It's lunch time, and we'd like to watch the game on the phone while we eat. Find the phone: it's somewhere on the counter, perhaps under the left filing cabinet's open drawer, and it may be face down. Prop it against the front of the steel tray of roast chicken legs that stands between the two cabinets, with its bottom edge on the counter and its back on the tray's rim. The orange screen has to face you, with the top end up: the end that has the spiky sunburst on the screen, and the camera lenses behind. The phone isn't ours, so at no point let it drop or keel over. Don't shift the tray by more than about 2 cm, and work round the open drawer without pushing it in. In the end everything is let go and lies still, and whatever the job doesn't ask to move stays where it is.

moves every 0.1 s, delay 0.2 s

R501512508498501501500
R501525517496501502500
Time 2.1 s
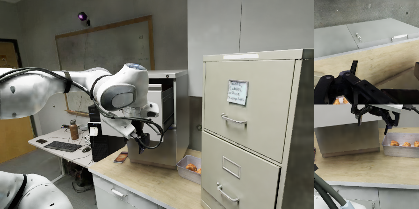C514 R472589421488595529427471562088e387530327

R502535525494502503500
R502530524495502502500
R501531527495502502500
R500532528496503502500
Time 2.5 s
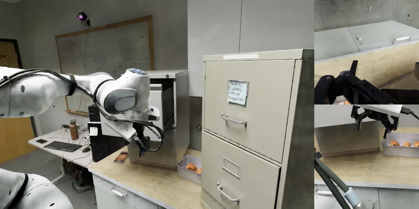C514 R472598425486596524428474564088e390527331

R498536530496503502500
R498528524498503502500
R497530525498502502500
R496531526498502501500
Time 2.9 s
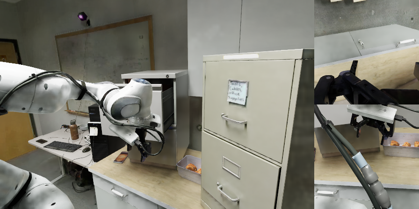C514 R472608431484597519429475566088e396524337

R494536528497502501500
R494528523
R492530524
R491532525499501500500
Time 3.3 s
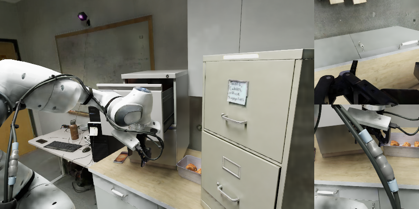C514 R471617437484597516430477567088e400521343

R489536527
R491528522
R490530523499500500500
R489531524
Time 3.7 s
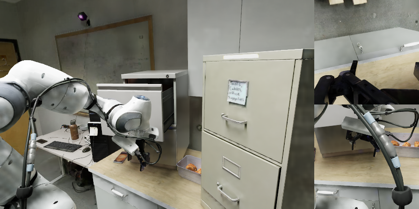C514 R468627443484598514429479567088e405519350

R486536527500500499500
R488528522
R487530522
R486530524501500499500
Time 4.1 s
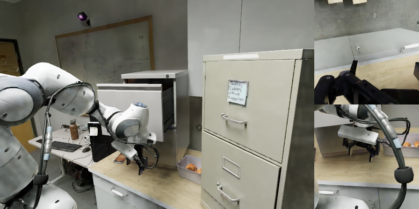C514 R465636449485598513428480566088e408519356

R483534527501499498500
R486527521
R484529522501499498500
R484529524502499498500
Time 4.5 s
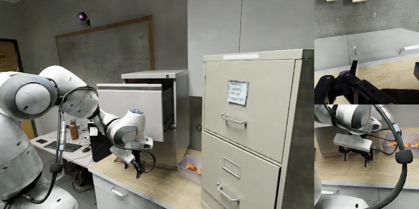C514 R461645455486598512426481565088e412518364

R481533527503499497500
R484526521503499498500
R483527522503499498500
R482528524503499497500
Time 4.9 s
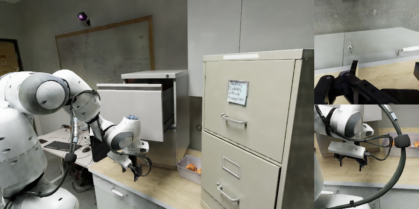C514 R456654462489598514424482562088e415519373

R479530528504498496500
R483524522503498497500
R481525524504498497500
R481525527505498496500
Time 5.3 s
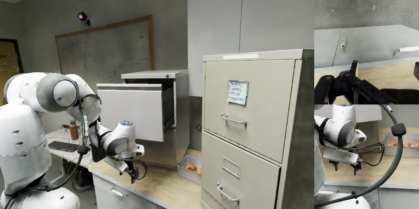C514 R451662468492598516421484560088e416521381

R479527531506497495500
R483521525504497496500
R482522527505497496500
R483521532506497495500
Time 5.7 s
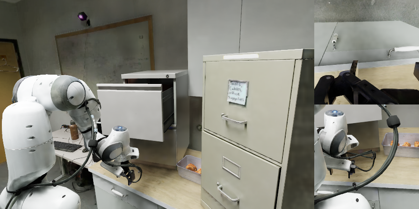C514 R445669475496598520419485556088e417523390

R480522538507496495500
R483518531505497496500
R483518534506498496500
R483517538507498494500
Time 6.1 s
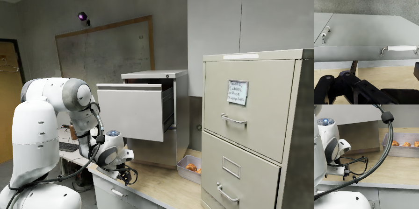C514 R439675482500597525415486552088e417527398

R480518543508497493500
R483515534506498495500
R485514537506498494500
R488512540507497493500
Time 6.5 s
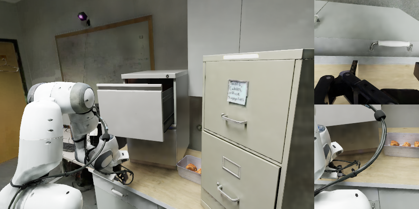C514 R433679492504595531413488548088e415531407

R487512547509497492500
R489510538507497494500
R489510540507497494500
R491508543508497493500
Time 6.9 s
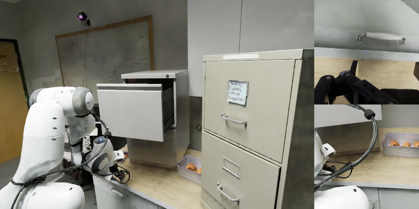C514 R428682502508592538411490544088e410537415

R490506550510497492500
R491505540508498494500
R491505542508498494500
R493504545508499493500
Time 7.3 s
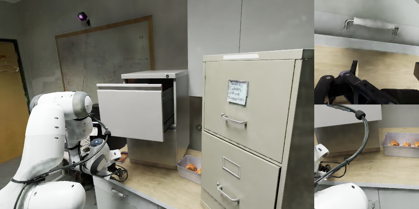C514 R424683512512589544408492539088e406542421

R494502551509499493500
R495502542507499494500
R495502544508498494500
R497501547508498494500
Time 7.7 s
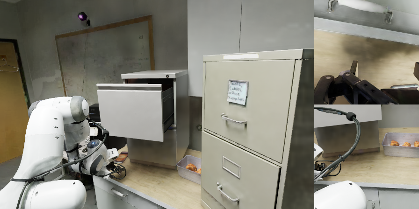C514 R422684523515585550407495537088e400548426

R498500553509498494500
R499500543507499495500
R498501545507499495500
R498501547507498495500
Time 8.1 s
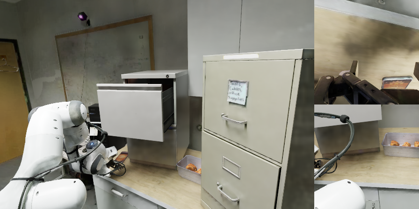C514 R420684535518581557406497534088e396555430

R498500553508497495500
R499500543507498496500
R501501545506498496500
R501502548506497496500
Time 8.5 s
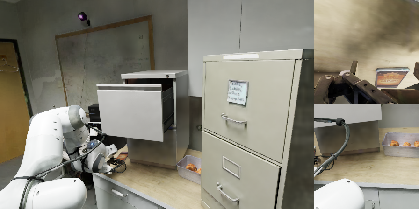C514 R419684546519577561405498531088e393561434

R500502551506497496500
R499503543505497497500
R500505539503497497500
R500506535502497498500
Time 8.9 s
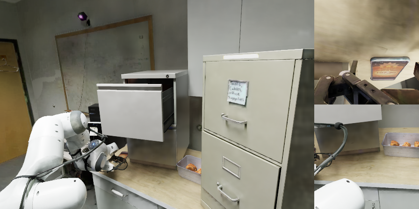C514 R419684557519573566405499530088e393569437

R501505533501497498500
R501504530501497499500
R501504526501497499500
R502503522500497499500
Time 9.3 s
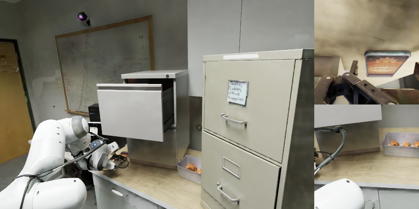C514 R419685565519571568404499528088e393576440

R502504519500497499500
R502503518500497499500
R502503517500497499500
R501503517
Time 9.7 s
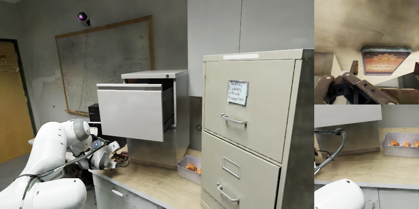C514 R419685569519570569404499527088e393579441

R501503514
R501502511
R501502508
R501501506
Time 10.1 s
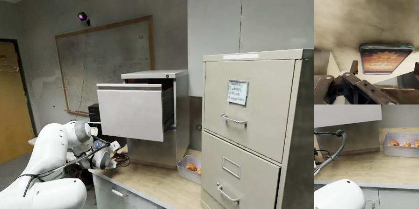C514 R419686572518569570403499526088e394581441

R501501505
R501501505
R502501504
R501501503
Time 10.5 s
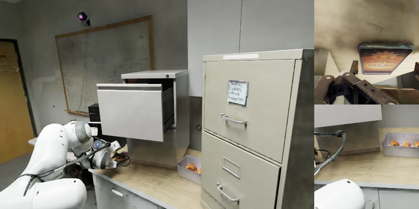C514 R419686573518569570403499525088e394582442

hold
hold
hold
hold
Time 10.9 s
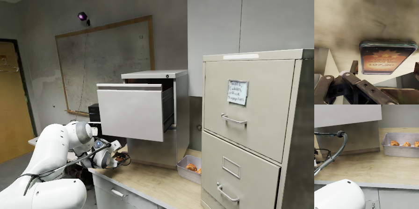C514 R420686573518570570403500525088e395582442

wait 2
R500503504498500500500
R501505507496501501500
R502505508496501501500
R503506508497501501500
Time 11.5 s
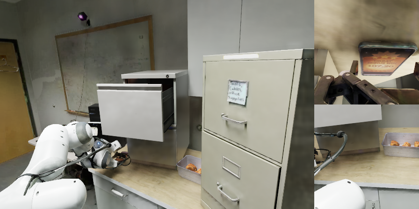C514 R419687574517571568403500524088e395583442

R503507507497501501500
R503510506496501501500
R504510506496502501500
R505510506496502501500
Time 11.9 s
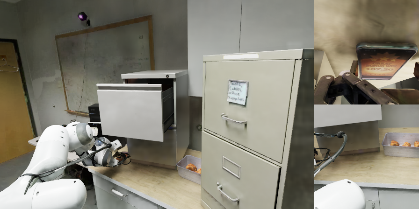C514 R419689575516575564403500524088e395585442

R504507506497502501500
R503504505
R503502504
R503501502
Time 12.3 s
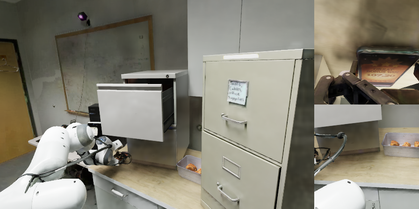C514 R420691576516577562403501523088e396587443

R503501501
R502501501
hold
hold
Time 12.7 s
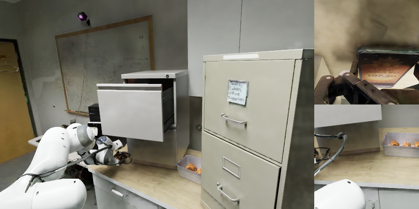C514 R420692577516577561403500525088e396588443

hold
hold
hold
R499499499500500500460
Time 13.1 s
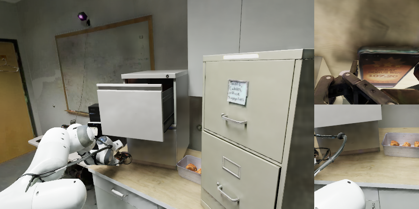C514 R421692577516577562403500526088e396588443

R499499499500500500460
R499499499500500500460
R499499499500500500460
R499499499500500500460
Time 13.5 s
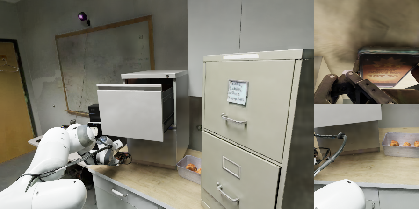C514 R421692577516577561403500526082e396588443

R499499499500500500460
hold
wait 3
R496496494500497500490
R491492489500495499490
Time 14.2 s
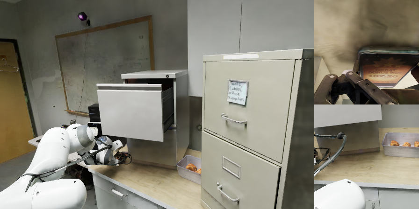C514 R420692577516577561403500526082e396588443

R486486476500489499490
R482480464500484499490
R482476458500482499490
R492473451500480498490
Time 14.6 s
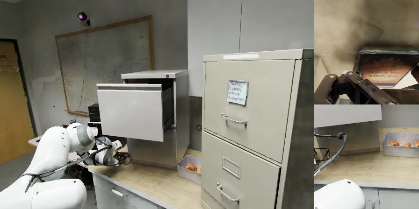C514 R417692574513577563402501520082e398584442

R500471447501477497490
R504473453502480498490
R512474454503480497490
R517475454504479496490
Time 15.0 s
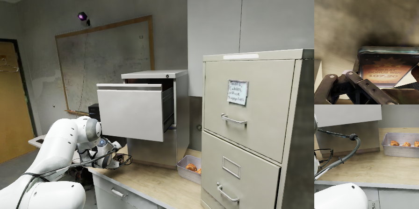C514 R415689562502578563400501501082e411573440

R515477459505481496490
R520478460506481496490
R524478462507481495490
R524478466507481495490
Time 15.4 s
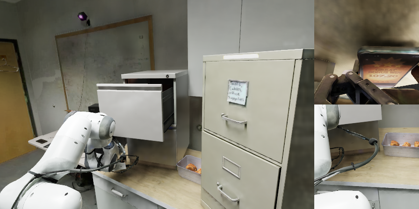C514 R422688549492577563402505481082e431566434

R529478467508482494490
R531477469509482493490
R531476471509483493490
R533476473510483493490
